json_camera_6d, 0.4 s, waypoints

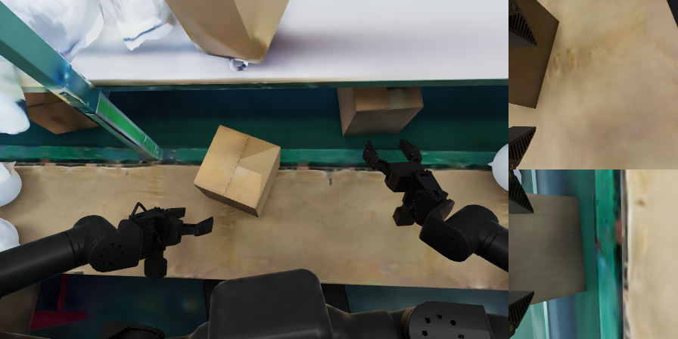R 369 -77 961, -7 -65 75, -100 5 -5, 89. L -159 134 971, 43 -10 90, -89 -22 40, 91. Camera 1043, -6 -26 -96
{"right": {"position": [0.369, -0.077, 0.961], "rotation": [0.001, 0.755, 0.655, -0.997, 0.048, -0.053], "gripper": 0.089}, "left": {"position": [-0.159, 0.134, 0.971], "rotation": [-0.159, 0.969, 0.187, -0.887, -0.223, 0.404], "gripper": 0.091}}

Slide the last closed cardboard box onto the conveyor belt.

{"right": {"position": [0.369, -0.077, 0.962], "rotation": [0.002, 0.755, 0.655, -0.997, 0.048, -0.052], "gripper": 0.090}, "left": {"position": [-0.134, 0.134, 0.986], "rotation": [-0.147, 0.972, 0.181, -0.910, -0.205, 0.360], "gripper": 0.090}}
